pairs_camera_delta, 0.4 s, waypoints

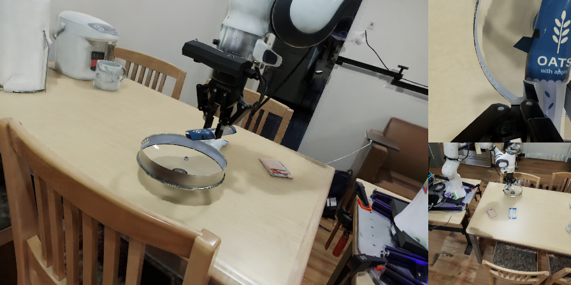R -3 -27 652, -28 89 36, -77 -44 47, 28. Camera 363, 27 -89 -37

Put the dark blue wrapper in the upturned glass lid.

position x=-57 y=+29 z=-16 rotation rx=-0.6 ry=+3.1 rz=+0.7 grip=-13
